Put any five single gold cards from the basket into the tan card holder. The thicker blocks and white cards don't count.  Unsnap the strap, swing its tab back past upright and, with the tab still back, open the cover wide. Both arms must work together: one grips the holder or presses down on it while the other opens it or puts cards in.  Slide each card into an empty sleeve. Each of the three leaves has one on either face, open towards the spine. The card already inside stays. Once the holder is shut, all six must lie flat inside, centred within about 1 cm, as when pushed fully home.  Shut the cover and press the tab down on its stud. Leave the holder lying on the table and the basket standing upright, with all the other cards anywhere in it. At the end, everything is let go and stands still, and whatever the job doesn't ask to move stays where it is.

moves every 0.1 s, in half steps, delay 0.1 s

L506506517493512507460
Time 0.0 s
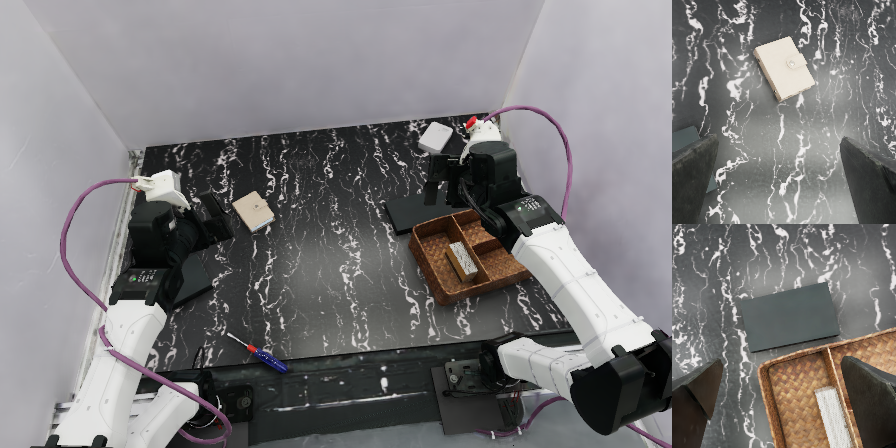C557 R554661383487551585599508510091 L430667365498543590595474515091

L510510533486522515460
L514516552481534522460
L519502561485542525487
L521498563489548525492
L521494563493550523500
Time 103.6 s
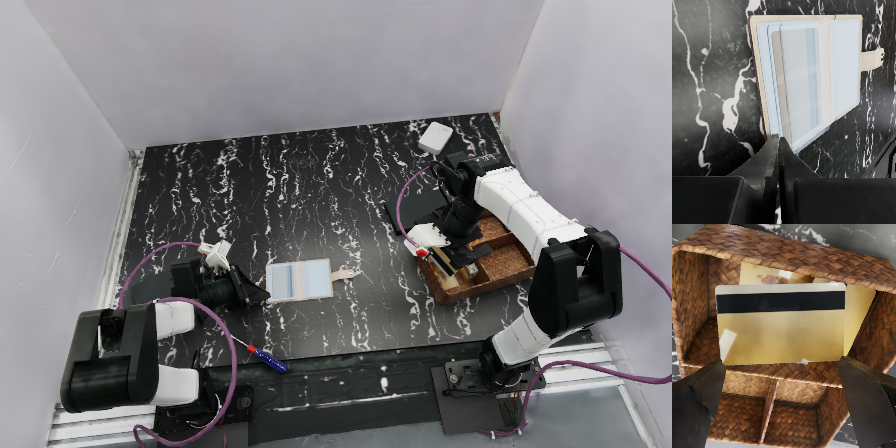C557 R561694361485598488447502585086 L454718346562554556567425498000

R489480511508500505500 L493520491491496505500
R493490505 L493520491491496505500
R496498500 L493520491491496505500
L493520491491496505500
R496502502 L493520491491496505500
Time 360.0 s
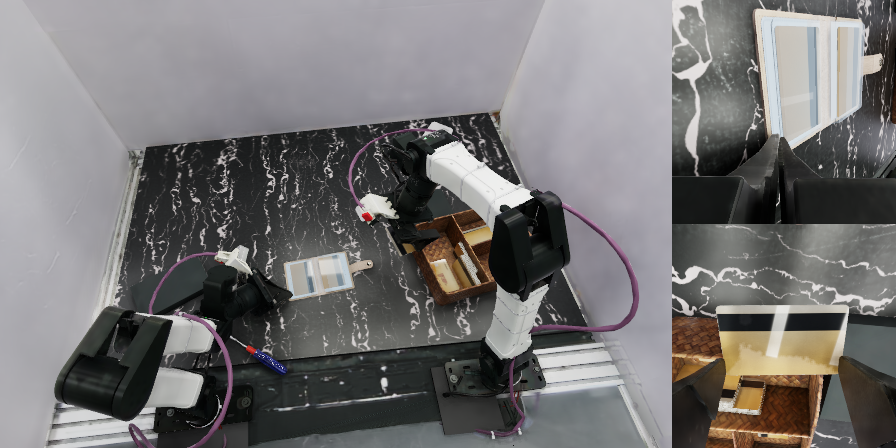C557 R534694370475595481464509593085 L467718347553553566566425507000

R419520505510514479500 L490526485487498507500
R421520503512514479500 L490526483487498507500
R420522499514514481500 L490526485487498507500
R418524497516514484500 L490526485487498507500
R418524493516514486500 L490526485487500507500
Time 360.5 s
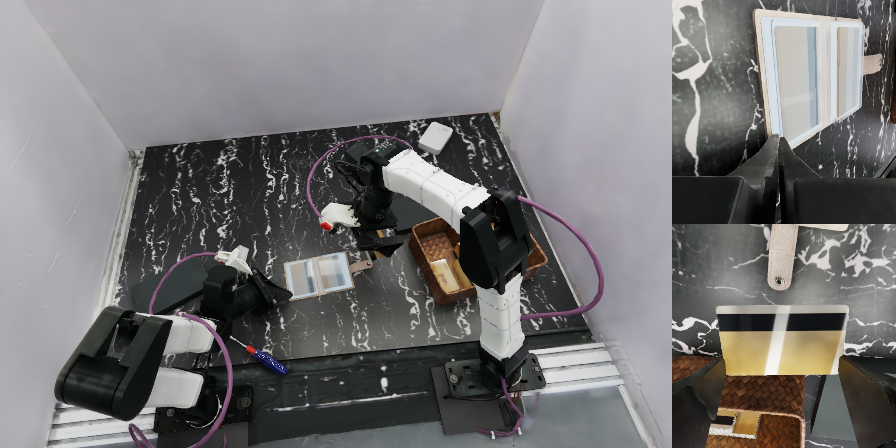C557 R518698368483597483468510594085 L467718347553553566566425507000

R417526489515512488500 L490526485489500507500
R417526487517512488500 L490526485489498507500
R425526486517512490500 L490526483487498507500
R444518494517512492500 L490526483487498507500
R454516497517512494500 L490526485487498507500
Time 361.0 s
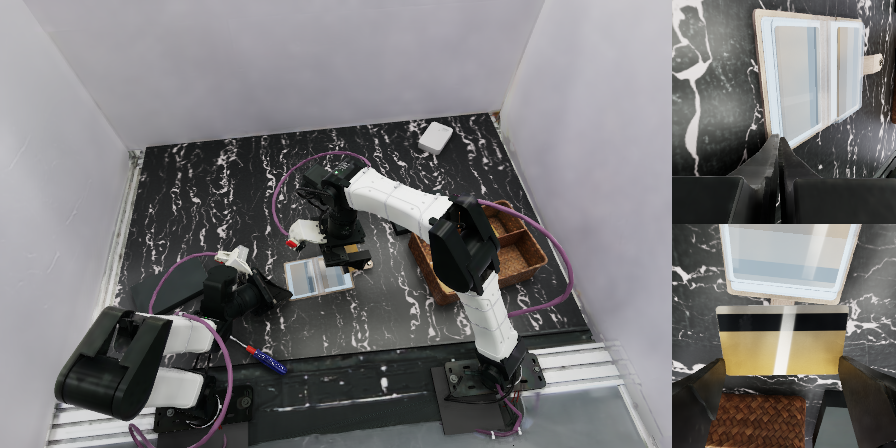C557 R503704363489599487471509595085 L467718347553553566566425507000

R460512500515510496500 L490526485487498507500
R460512500515508496500 L490526483487498507500
R460512496515506496500 L490526485487498507500
R466512496515506496500 L490526485487500507500
R470508501514506498500 L490526483487498507500
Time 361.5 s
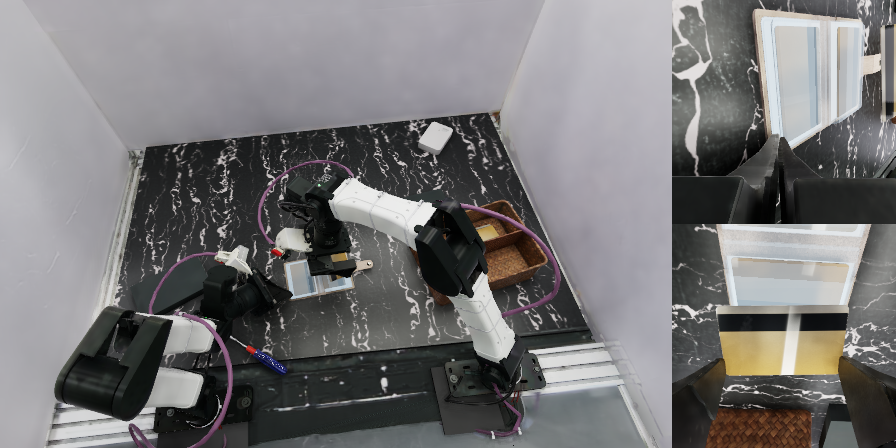C557 R497706360491599490474507596085 L467718347553553566566425507000

R472506503514504498500 L490526483487498507500
R473506505514504500500 L490526483487498507500
R473506503512504497500 L490526483487498507500
R473506503512504497500 L490526483487498507500
R479506506512502497500 L490526483487498507500
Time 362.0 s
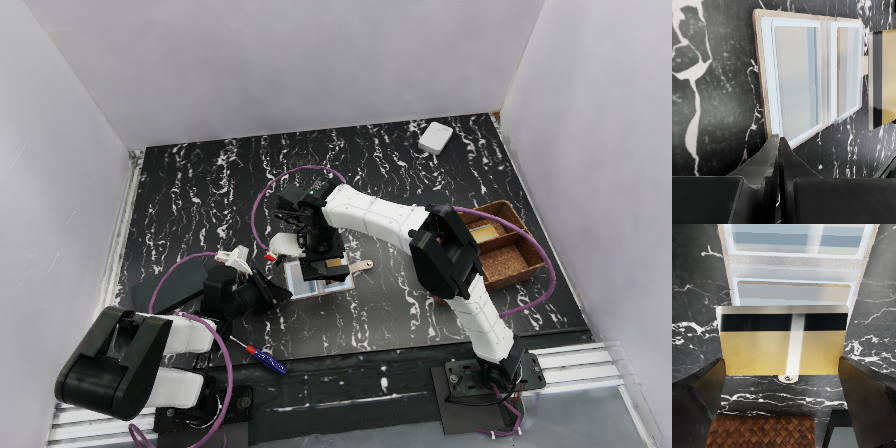C557 R493708358491599492476505597085 L467718347553553566566425507000

R485504506510502497500 L490526483487498507500
R491500509510502497500 L490526483487498507500
R491500509510502499500 L490526483487498507500
R491500509510502499500 L490526483487498507500
R491502509510502497500 L490526485487498507500
R491500507510502499500 L490526483487498507500
